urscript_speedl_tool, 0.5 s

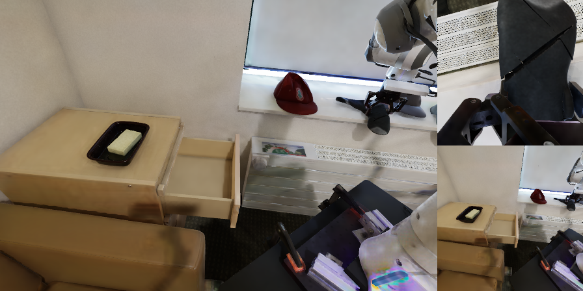R 721 463 793, 0 100 -4, -93 2 37, 68. Camera 525, 4 65 76, 100 -6 0

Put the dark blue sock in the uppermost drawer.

speedl(in_tool([-0.001, -0.001, -0.001, -0.01, 0.00, 0.00]), a=5)
rq_move(254)
